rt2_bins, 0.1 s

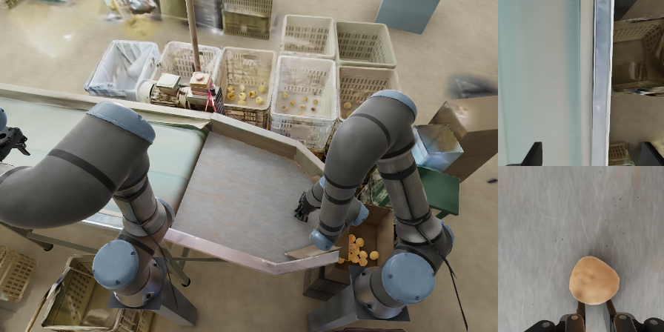R 329 -166 356, 5 25 -97, -99 16 0, 20. L 267 749 749, 0 0 -100, -98 19 0, 88. Camera -189 32 1494, 55 1 -83, 4 -100 1

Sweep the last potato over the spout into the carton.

0 125 109 123 128 128 128 196 128 128 128 128 128 128 0
